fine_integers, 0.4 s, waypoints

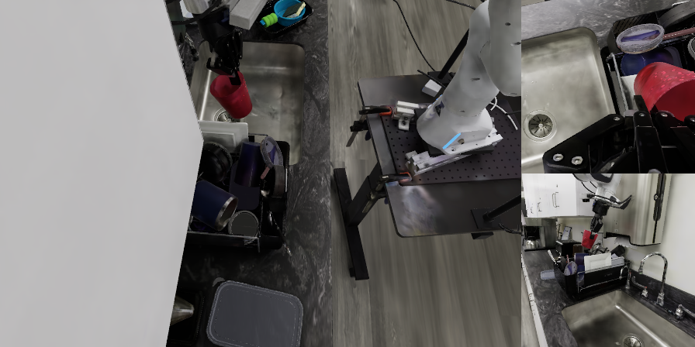R 616 40 352, -21 21 -95, 41 91 11, 3. Camera 598 572 926, -3 -46 -89, -100 7 0
61621,4025,35237,-5800,-28210,-2414,302

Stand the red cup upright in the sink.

59717,-4721,32778,-1886,-29660,-2254,43
